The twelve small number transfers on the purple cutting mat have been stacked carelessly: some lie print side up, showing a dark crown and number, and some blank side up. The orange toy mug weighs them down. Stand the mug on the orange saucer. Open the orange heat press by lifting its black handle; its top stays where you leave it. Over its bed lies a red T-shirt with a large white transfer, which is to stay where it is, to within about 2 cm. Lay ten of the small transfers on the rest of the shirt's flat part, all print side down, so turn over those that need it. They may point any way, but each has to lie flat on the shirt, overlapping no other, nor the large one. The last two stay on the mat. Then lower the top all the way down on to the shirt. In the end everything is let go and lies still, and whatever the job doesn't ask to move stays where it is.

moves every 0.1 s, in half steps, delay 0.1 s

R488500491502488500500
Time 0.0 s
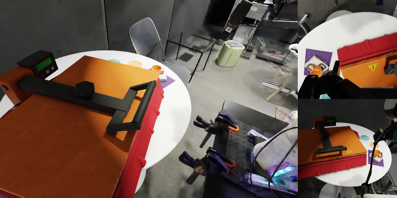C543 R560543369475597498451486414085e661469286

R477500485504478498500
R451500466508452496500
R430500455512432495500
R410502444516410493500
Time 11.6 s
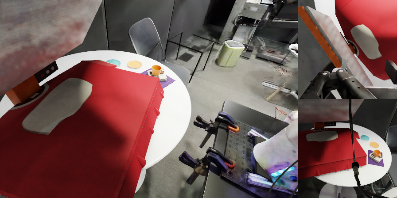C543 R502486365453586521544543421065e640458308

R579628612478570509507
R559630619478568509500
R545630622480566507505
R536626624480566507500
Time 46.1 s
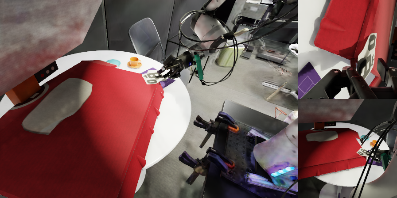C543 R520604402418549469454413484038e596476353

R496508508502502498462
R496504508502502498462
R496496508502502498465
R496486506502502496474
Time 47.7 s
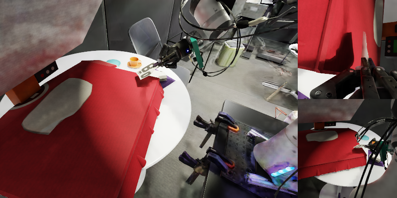C543 R505587390422552465440421516002e597468340

R386468371423548442499
R388468373423550442499
R389470379421552442499
R389474383421552442499
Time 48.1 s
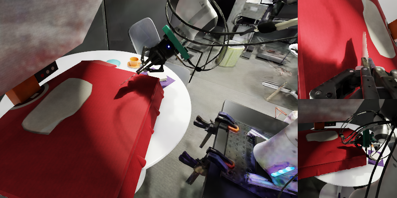C543 R488584370429557459431451552002e593466333

R385480389421552442499
R381486392420552444499
R377498396418562446499
R370508398416574448499
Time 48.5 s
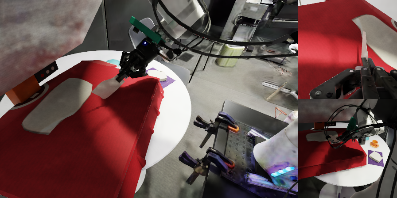C543 R469579348433556452444504583002e587467328

R367516396414582448499
R365520392414586448499
R363522392414586448499
R361520392412588450499
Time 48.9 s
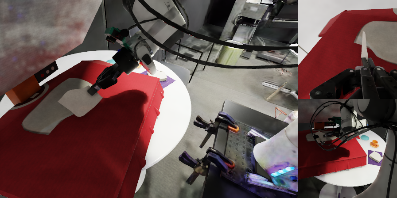C543 R450581329428554457488552585002e578471324

R359520393412588450499
R359522393412588450499
R364522404418584454499
R370520414424580459499
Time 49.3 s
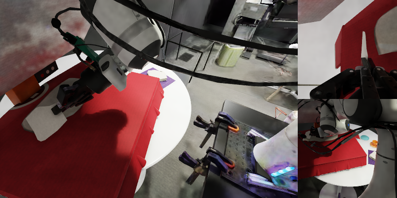C543 R433583310425556464534579551002e568478320

R391528441441562469499
R409534466457548478499
R430540491475532487499
R446540508486522493499
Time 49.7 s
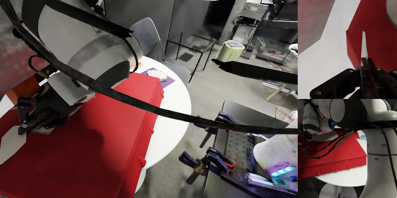C543 R423587301425557467551582527002e560486317

R459530512492514498499
R467522513496510498499
R475512511498508500499
R480506509500508500499
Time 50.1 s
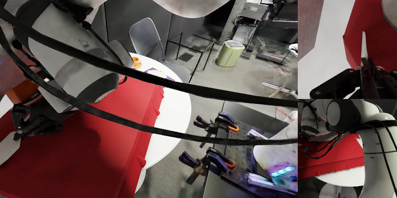C543 R419592301424557467553582522002e556491317

R486500509500506500499
R488498509502506498499
R490498510
R492498510
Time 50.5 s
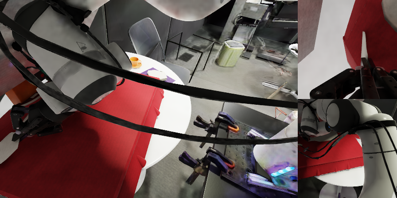C543 R418592301424557468553582521002e555492317

R492498508
R494500506
R494500504
R496502502
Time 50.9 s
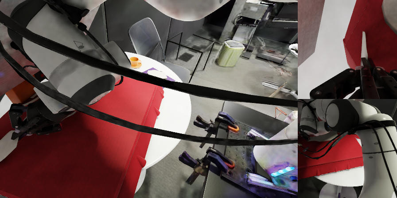C543 R417592302424558470553582521002e555493317

R498502502
hold
hold
hold
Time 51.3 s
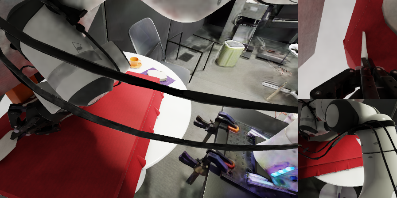C543 R417592302424558470554582521002e554493317

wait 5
R500502506
R497504512
R500504510
R500504506
R502514502500500502522
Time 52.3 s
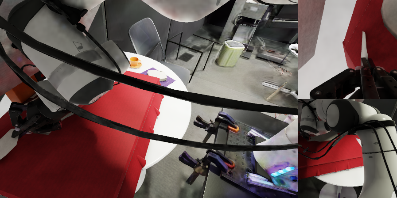C543 R417592304424558471554582521002e554493318

R504524500500498502522
R508536502500498502527
R510542504500498502518
R520528509500498504509
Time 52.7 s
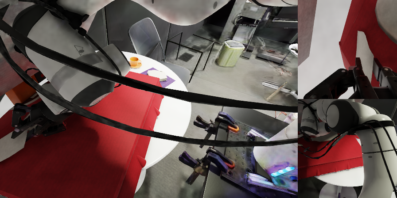C543 R419598304425559471555581521030e554495319

R527512513
R537490516500496506500
R547474518500496506500
R561440523500496504500
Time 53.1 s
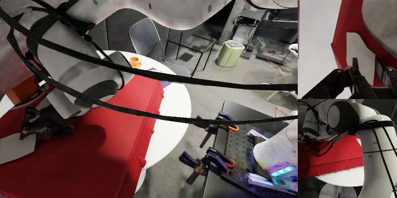C543 R422600307425559471556581520031e555493320

R573410525500496504500
R584408544513488513500
R591420560527480519500
R606448595547468528500
